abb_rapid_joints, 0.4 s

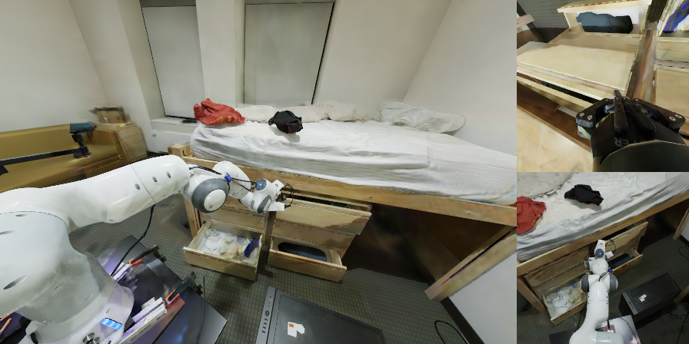R joints -15 81 1 -61 -6 186 -29, 853 -216 -456, 68 -17 -72, -16 92 -37, 0. Camera 54 -431 201, 78 40 -48, 48 -87 6
MoveAbsJ [-15.3,80.6,0.5,-61.1,-5.7,186.1,-28.9], vmax, fine, tool0;
g_MoveTo 0.0;

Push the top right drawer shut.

MoveAbsJ [-13.4,91.6,0.0,-42.9,-5.6,184.9,-29.2], vmax, fine, tool0;
